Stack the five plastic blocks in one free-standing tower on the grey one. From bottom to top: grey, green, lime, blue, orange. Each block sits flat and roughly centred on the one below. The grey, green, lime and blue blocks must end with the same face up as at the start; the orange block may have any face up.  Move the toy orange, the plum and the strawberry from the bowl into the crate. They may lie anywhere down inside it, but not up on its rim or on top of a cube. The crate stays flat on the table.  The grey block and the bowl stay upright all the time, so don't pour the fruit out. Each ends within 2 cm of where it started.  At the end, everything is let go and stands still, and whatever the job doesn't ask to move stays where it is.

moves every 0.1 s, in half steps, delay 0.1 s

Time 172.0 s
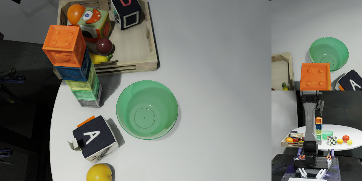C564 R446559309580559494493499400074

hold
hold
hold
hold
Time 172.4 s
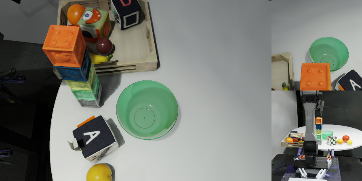C564 R446559309580559494493499400074

hold
hold
hold
hold
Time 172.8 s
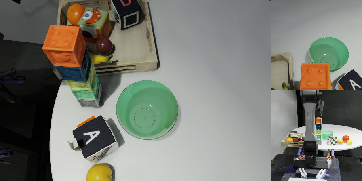C564 R446559309580559494493499400074

done
